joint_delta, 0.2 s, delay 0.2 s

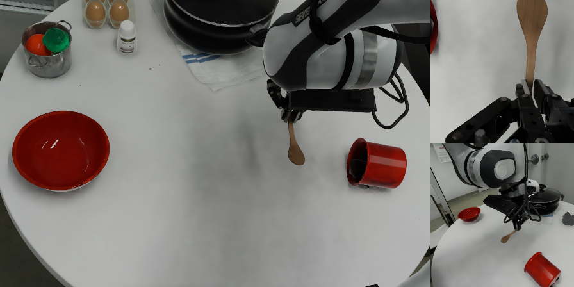R joints -23 54 9 -107 -21 161 6, 588 -122 93, 1 0 -100, 6 100 0, 9. Camera 1 197 862, 55 -18 -81, -10 -98 15

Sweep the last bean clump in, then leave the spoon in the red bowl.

R639425473390491579649491
